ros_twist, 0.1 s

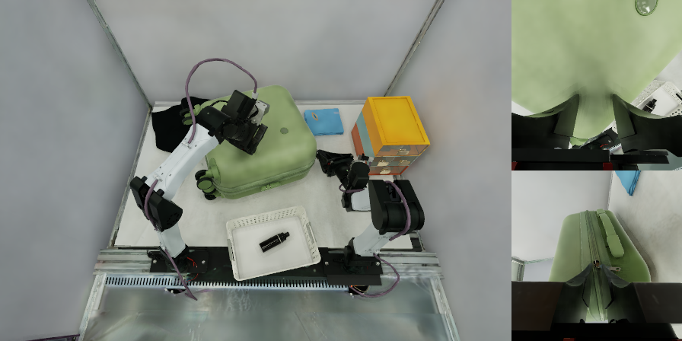R 388 -222 122, 94 30 -15, -15 -1 -99, 14. L 337 58 256, 47 -30 -83, -57 -82 -2, 58. Camera -161 2 956, 49 3 -87, 1 -100 -3

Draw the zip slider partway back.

right_twist: {linear: {x: -0.098, y: 0.028, z: 0.006}, angular: {x: 0.05, y: 0.05, z: 0.30}}
right_gripper: {position: 0.000}
left_twist: {linear: {x: 0.000, y: 0.000, z: 0.000}, angular: {x: 0.00, y: 0.00, z: 0.00}}
left_gripper: {position: 0.058}
